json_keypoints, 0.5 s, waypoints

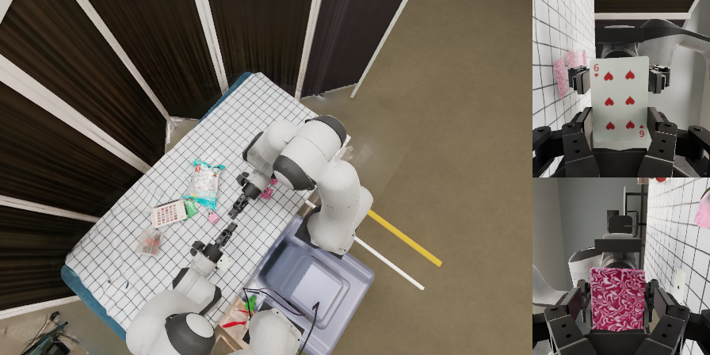R 362 -62 135, 9 100 0, 0 0 -100, 71. L 334 -29 136, -7 -100 0, 0 0 100, 52. Camera 161 -18 1190, 15 -24 -96, -85 -53 0
{"right": {"points": [352.1, -181.9, 135.0, 362.6, -62.3, 180.6, 362.4, -62.4, 89.2]}, "left": {"points": [342.1, 90.7, 135.6, 333.5, -28.9, 171.7, 333.8, -29.0, 99.5]}}

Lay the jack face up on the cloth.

{"right": {"points": [352.9, -241.1, 159.9, 353.2, -113.5, 146.7, 346.5, -154.3, 65.6]}, "left": {"points": [323.3, 69.5, 166.5, 315.3, -46.5, 123.6, 318.3, -11.2, 72.6]}}
